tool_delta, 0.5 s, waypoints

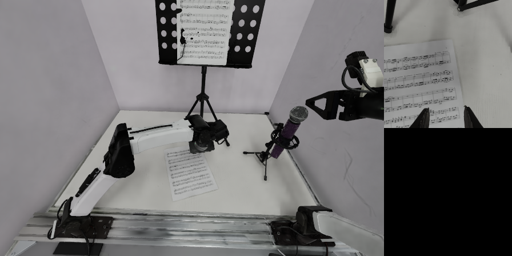R 366 214 367, -21 42 88, -97 0 -24, 84. L 44 535 485, -1 82 57, 99 -8 13, 39. Camera 665, 1 65 76, 100 -1 0

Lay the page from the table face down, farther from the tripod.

R509500502499511501501 L494490511509502501499
